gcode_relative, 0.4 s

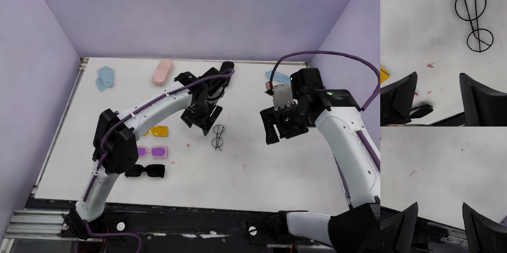R 267 -284 173, 30 12 -95, 36 -93 0, 64. L 338 -36 92, 17 -19 -97, -52 -85 8, 62. Camera -46 -12 778, 49 1 -87, 3 -100 0

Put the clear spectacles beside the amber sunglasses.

T1 G91 G1 X0.0 Y0.0 Z0.0 A0.0 B0.0 C0.0 S63.0
T2 G91 G1 X-2.6 Y-27.3 Z0.4 A-3.5 B-0.7 C14.1 S63.0
